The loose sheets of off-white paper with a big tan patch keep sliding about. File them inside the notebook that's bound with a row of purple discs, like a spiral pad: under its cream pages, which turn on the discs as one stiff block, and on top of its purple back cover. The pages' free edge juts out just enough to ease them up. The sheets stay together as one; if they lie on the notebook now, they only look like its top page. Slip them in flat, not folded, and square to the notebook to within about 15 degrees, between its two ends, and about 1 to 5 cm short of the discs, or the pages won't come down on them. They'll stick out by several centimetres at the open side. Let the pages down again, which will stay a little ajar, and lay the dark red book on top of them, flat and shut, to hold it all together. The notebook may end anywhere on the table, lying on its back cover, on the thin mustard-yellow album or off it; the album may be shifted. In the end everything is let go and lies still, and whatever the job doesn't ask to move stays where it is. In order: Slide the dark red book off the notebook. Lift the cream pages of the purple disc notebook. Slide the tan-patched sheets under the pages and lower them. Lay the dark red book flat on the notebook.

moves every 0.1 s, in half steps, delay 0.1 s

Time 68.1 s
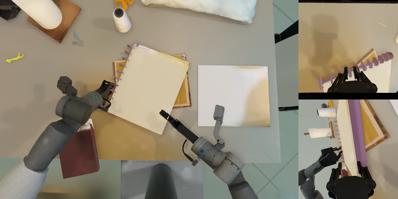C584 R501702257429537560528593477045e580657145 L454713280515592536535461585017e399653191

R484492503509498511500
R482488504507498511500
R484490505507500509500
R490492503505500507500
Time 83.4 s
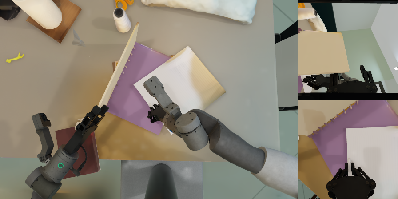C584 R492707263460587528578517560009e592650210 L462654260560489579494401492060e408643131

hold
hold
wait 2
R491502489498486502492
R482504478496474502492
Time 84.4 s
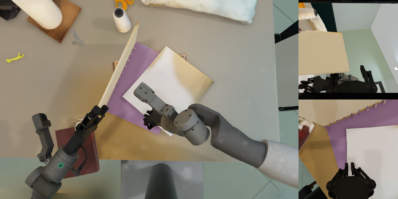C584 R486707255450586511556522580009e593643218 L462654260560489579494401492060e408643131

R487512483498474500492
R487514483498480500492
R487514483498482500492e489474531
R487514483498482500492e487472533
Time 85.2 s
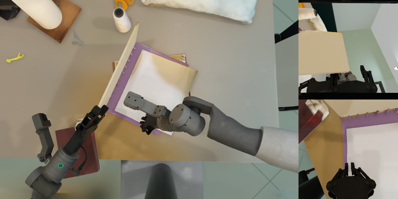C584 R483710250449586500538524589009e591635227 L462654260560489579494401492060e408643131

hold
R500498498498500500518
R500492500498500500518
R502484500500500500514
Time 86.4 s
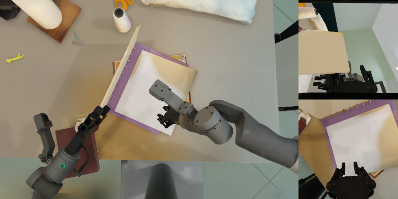C584 R503698259455587518562516577025e606628218 L464655260561492578495400493060e408642131

R614482550511544493500 L556520477489508509500
R612482548509544493500 L560526475489508507500
R612480550509544493500 L562530475491506507500
R606482547511540493500 L560536477489504507500
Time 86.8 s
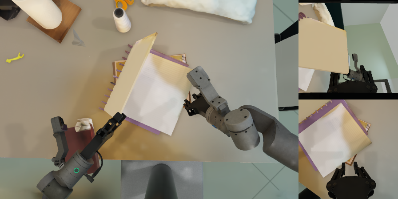C584 R529694272471587539586507550025e617621207 L477661254566503575503400502060e409642130

R598484545511538493500 L558538479489504507500
R579488533507532495500 L552540480492502505500
R566488528506526497500 L548542482493500505500
R548492520504518498500e508500483 L537538485494500503500
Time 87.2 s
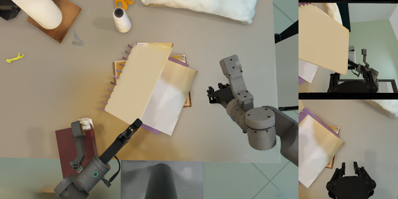C584 R544691279483586549595501531025e620618202 L487669251567511574508401507060e412644130

R537494515502514498500e503504486 L527528490494500501500
R520500506500508498500 L514514495
R508502503 L504504498
hold
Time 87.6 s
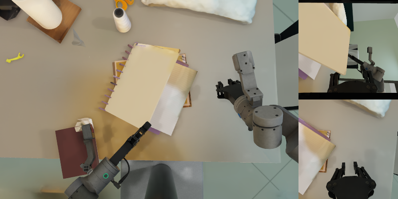C584 R550690282488585552597499523025e621618200 L491674249567514573510401511060e414645129

hold
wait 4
L510520497496498504500
L523540494491498507500
L531554493489498509500
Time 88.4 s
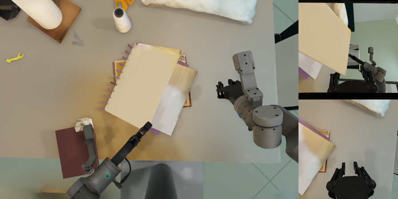C584 R550690282488585552597499523025e621618200 L493676248566517573511401513060e415646129

L531558493489498511500
L527558494485496511500
L524556496485496513500
L520550498487496511500
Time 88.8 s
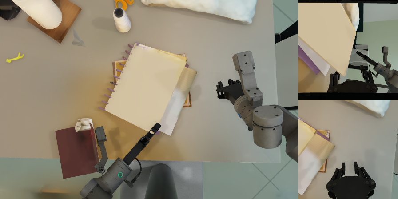C584 R550690282488585552597499523025e621618200 L498689247562530573520405522060e420649130

L518544498487496509500
L514538499487496509500
L510532499489496509500
L506528499491496507500
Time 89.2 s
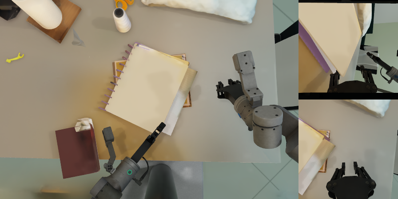C584 R550690282488585552597499523025e621618200 L500698246557541571526409532060e425651131

L504526496489496507500
L497516490493498505500e513496491
L491502483e501486484
L486500479
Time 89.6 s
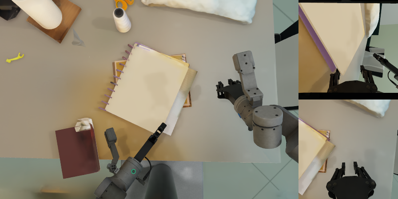C584 R550690282488585552597499523025e621618200 L500702245553547570529412537060e427651129

L484500478
L480496474
L476492472
L463490461502492498500
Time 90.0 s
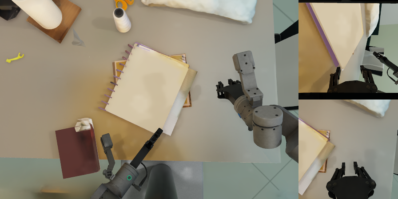C584 R550690282488585552597499523025e621618200 L497702240553547570529412537060e425646126

L452488452506484499500
L436490430510474499500
L423486419512466497500
L418490406510464497500
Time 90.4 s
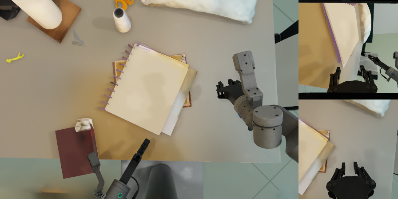C584 R550690282488585552597499523025e621618200 L486697231543539582521408533060e423632116

L416490404510462499500
L412492406512460499500
L410494410512460497500
L405506421514462497500
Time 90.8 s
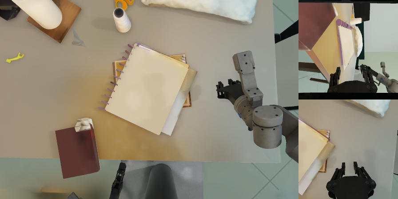C584 R550690282488585552597499523025e621618200 L465692212514525596508403524060e427613107

L398514431518464498500e516500497
L396522445520466498500e510526503
L405528460520472500500
L420524473518476500500
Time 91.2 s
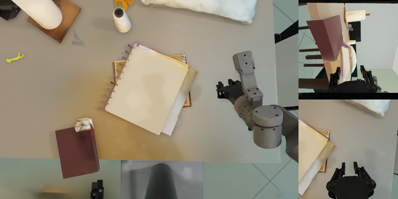C584 R550690282488585552597499523025e621618200 L444694201490510599501400510060e432614107

L431522480516480499500
L449516485512486499500
L463514491508490501500
L482508496504494500500
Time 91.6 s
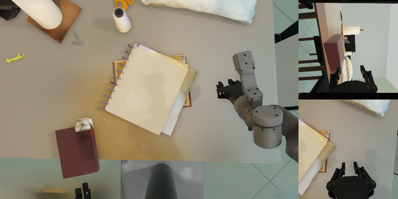C584 R550690282488585552597499523025e621618200 L434697198479501598500400501060e435620108

L494504499
hold
hold
hold
L498520500500500500513
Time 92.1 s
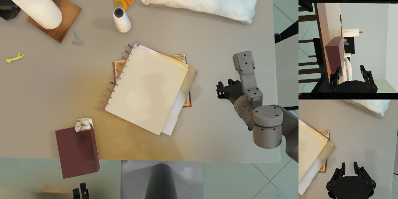C584 R550690282488585552597499523025e621618200 L432698197478500597500400500060e436622108

L498540502500502500513
L497548506500502500508
L495548508
L492538519
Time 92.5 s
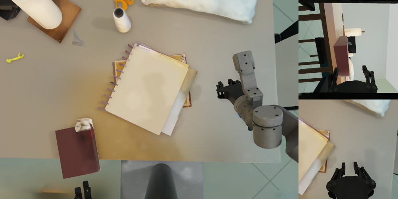C584 R550690282488585552597499523025e621618200 L432705197479500598500400500072e436628110

L491530531
L491516539
L493506538
L493498532
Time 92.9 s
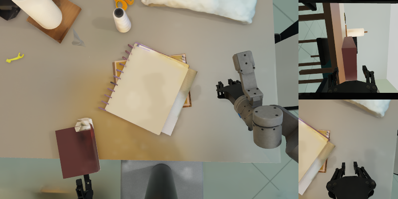C584 R550690282488585552597499523025e621618200 L430710203478500598500400500072e436633113

L496498520
L497498516
L496498518
L494498518
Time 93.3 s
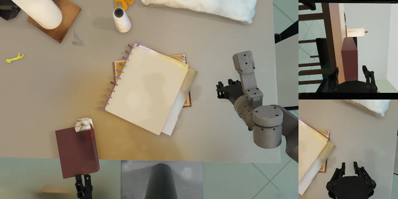C584 R550690282488585552597499523025e621618200 L429710207478500598500400500072e435635114

L495498516
L497498514
L497498514
L497500514
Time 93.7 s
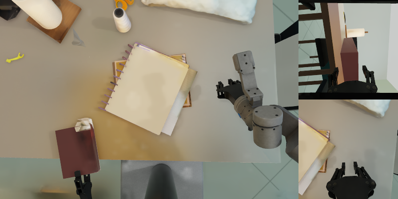C584 R550690282488585552597499523025e621618200 L429710209478500598500400500072e435635115

L497498512
L497498508
hold
hold
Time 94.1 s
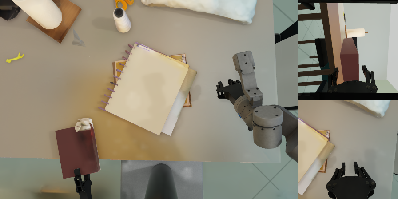C584 R550690282488585552597499523025e621618200 L428710211478500598500400500072e434636115

hold
L500500502500500500460
L500500502500500500460
L500500500500500500460
L500500500500500500460
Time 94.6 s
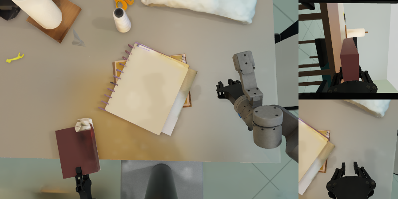C584 R550690282488585552597499523025e621618200 L428710211478500598500400500041e434636115

L500500500500500500460
L500500500500500500460
L500500500500500500460
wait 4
L500476500
L500454500
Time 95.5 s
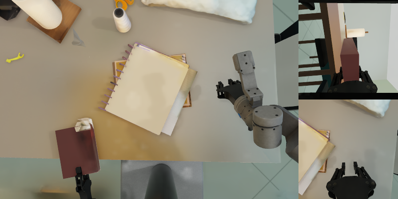C584 R550690282488585552597499523025e621618200 L428710211478501598500400500041e434635114

L502434500
L502428502
L518436520500508500490
L531446535500514500490
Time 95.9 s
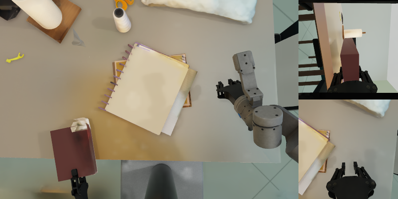C584 R550690282488585552597499523025e621618200 L429700212479502598500400502041e432627111

L553460559500522500490
L568478574496528498490
L575482585498530498490
L575478587500530498490
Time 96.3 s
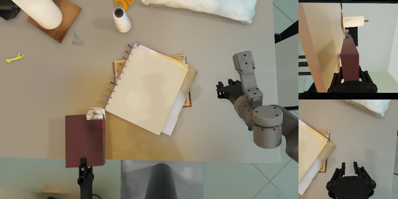C584 R550690282488585552597499523025e621618200 L441696225498508600500400508041e425627112

L575478587500530496490
L575478587500530498490
L577478587500530498490
L577476587498530498490
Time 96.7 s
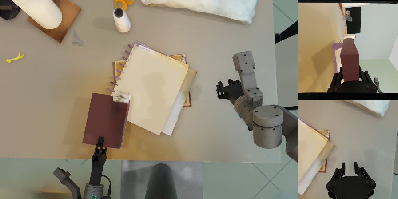C584 R550690282488585552597499523025e621618200 L454695240516512598501401512041e419634118

L575474587498530498490
L575472587500530496490e491564559
L571474585502528496490e498564564
L565476582502526496490
